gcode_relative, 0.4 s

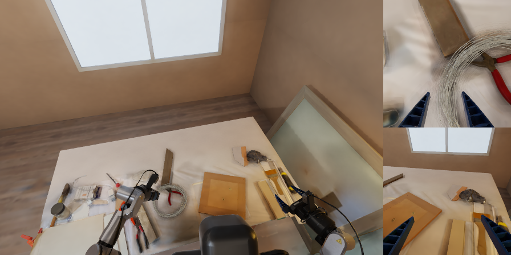R 343 -418 215, 90 36 -26, 37 -93 1, 101. L 489 268 28, 48 -27 -84, -50 -87 -1, 45. Camera -73 72 1172, 69 -4 -72, -8 -100 -2

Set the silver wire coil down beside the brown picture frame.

T2 G91 G1 X0.1 Y-0.1 Z-5.7 A0.1 B0.0 C0.0 S0.0
